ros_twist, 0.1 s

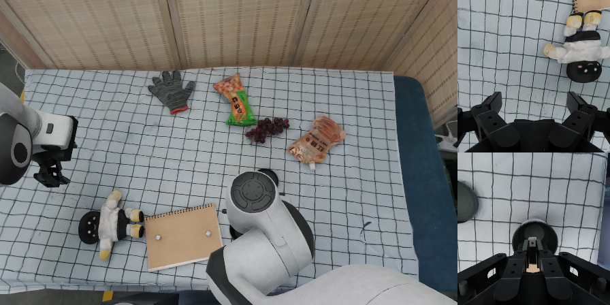R 270 -58 109, 0 -2 -100, -100 -1 0, 9. L 390 385 193, 0 0 -100, -100 -5 0, 85. Camera 154 -18 874, 38 1 -93, 4 -100 0

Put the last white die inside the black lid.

right_twist: {linear: {x: 0.000, y: 0.003, z: -0.078}, angular: {x: -0.02, y: -0.02, z: 0.02}}
right_gripper: {position: 0.009}
left_twist: {linear: {x: 0.000, y: 0.000, z: 0.000}, angular: {x: 0.00, y: 0.00, z: 0.00}}
left_gripper: {position: 0.085}
